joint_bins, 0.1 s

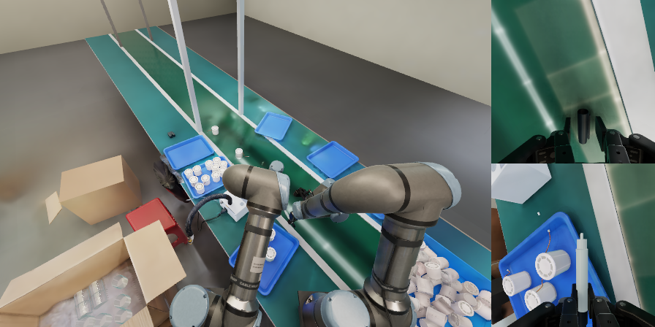R joints -83 -121 -128 -31 120 -20, 410 -173 118, -21 48 -85, 34 -78 -53, 14. L joints -106 -150 -84 -28 95 -213, 679 -74 10, 16 5 -99, -31 95 0, 34. Camera -45 71 1126, 65 1 -76, 3 -100 1

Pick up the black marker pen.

128 128 128 128 128 128 1 128 132 127 125 128 128 100
